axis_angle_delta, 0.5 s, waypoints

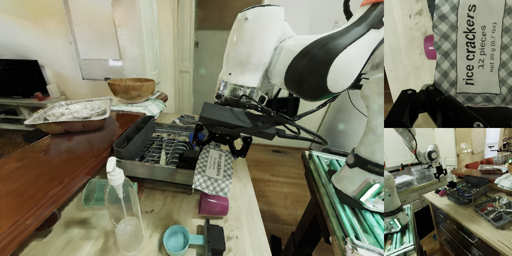R 463 271 191, 15 5 -99, 97 20 15, 74. Camera 385 610 458, 36 -82 -44, -91 -41 3

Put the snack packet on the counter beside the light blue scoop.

position: -13.9 6.4 -12.7; rotation: -0.78 0.62 0.00 2.2; gripper: 3.4
